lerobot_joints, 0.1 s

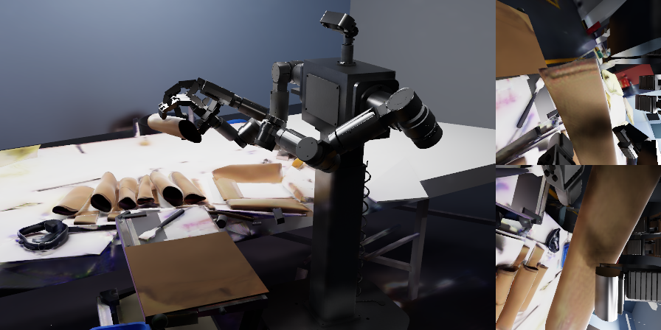R joints -88 92 -143 108 49 39 93, 556 -181 302, 80 13 -59, -59 34 -73, 77, tips -58 -50 145, -85 -144 146, -56 -153 142, -6 -90 64. L joints -138 -119 -28 54 -94 48 -80, 529 -91 364, 53 -9 -84, 85 13 52, 110, tips -61 55 145, -86 177 130, -65 205 125, -11 105 32. Camera 946 1615 822, -32 -88 -34, -94 34 0
{"right_j1.pos": -87.6, "right_j2.pos": 92.1, "right_j3.pos": -142.7, "right_j4.pos": 108.0, "right_j5.pos": 48.7, "right_j6.pos": 38.8, "right_j7.pos": 93.1, "right_grip.pos": 62, "right_thumb_x.pos": -58.0, "right_thumb_y.pos": -50.3, "right_thumb_z.pos": 145.4, "right_index_x.pos": -85.5, "right_index_y.pos": -143.8, "right_index_z.pos": 146.5, "right_middle_x.pos": -55.6, "right_middle_y.pos": -153.2, "right_middle_z.pos": 142.0, "right_ring_x.pos": -5.8, "right_ring_y.pos": -90.4, "right_ring_z.pos": 64.3, "left_j1.pos": -137.6, "left_j2.pos": -119.5, "left_j3.pos": -28.0, "left_j4.pos": 53.6, "left_j5.pos": -94.2, "left_j6.pos": 47.9, "left_j7.pos": -80.3, "left_grip.pos": 85, "left_thumb_x.pos": -60.7, "left_thumb_y.pos": 55.1, "left_thumb_z.pos": 144.5, "left_index_x.pos": -85.8, "left_index_y.pos": 177.3, "left_index_z.pos": 129.5, "left_middle_x.pos": -65.0, "left_middle_y.pos": 205.0, "left_middle_z.pos": 125.3, "left_ring_x.pos": -11.1, "left_ring_y.pos": 105.0, "left_ring_z.pos": 32.5}

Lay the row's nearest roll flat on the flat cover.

{"right_j1.pos": -88.6, "right_j2.pos": 93.2, "right_j3.pos": -142.2, "right_j4.pos": 111.8, "right_j5.pos": 51.3, "right_j6.pos": 35.7, "right_j7.pos": 88.9, "right_grip.pos": 20, "right_thumb_x.pos": -58.2, "right_thumb_y.pos": -49.7, "right_thumb_z.pos": 145.8, "right_index_x.pos": -85.1, "right_index_y.pos": -143.3, "right_index_z.pos": 146.3, "right_middle_x.pos": -55.3, "right_middle_y.pos": -152.6, "right_middle_z.pos": 141.9, "right_ring_x.pos": -5.8, "right_ring_y.pos": -90.3, "right_ring_z.pos": 63.9, "left_j1.pos": -137.6, "left_j2.pos": -119.5, "left_j3.pos": -28.0, "left_j4.pos": 53.6, "left_j5.pos": -94.2, "left_j6.pos": 47.9, "left_j7.pos": -80.3, "left_grip.pos": 87, "left_thumb_x.pos": -60.4, "left_thumb_y.pos": 55.3, "left_thumb_z.pos": 144.4, "left_index_x.pos": -85.7, "left_index_y.pos": 177.1, "left_index_z.pos": 129.6, "left_middle_x.pos": -65.4, "left_middle_y.pos": 205.6, "left_middle_z.pos": 125.1, "left_ring_x.pos": -11.2, "left_ring_y.pos": 105.1, "left_ring_z.pos": 32.4}
